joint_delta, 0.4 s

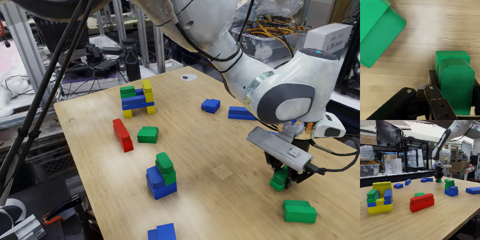R joints -9 45 -5 -92 6 138 -20, 671 -163 18, 0 0 -100, -3 100 0, 32. Camera 222 -383 512, 44 71 -56, 83 -55 -5

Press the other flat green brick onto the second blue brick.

R523412495452491458534469
